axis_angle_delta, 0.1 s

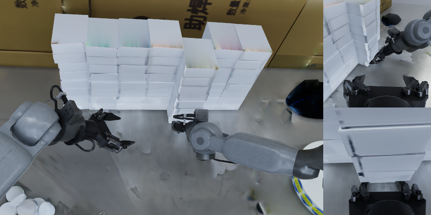R 648 -102 17, 67 0 -74, 0 -100 0, 63. L 479 134 236, 34 -74 -58, -91 -42 0, 89. Camera -4 202 1010, 58 -19 -79, -11 -98 15

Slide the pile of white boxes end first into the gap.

right position: 1.7 -0.3 0.7; rotation: 0.01 -0.91 -0.41 1.2; gripper: 6.2
left position: 0.0 0.0 0.0; rotation: -0.11 -0.01 -0.99 0.1
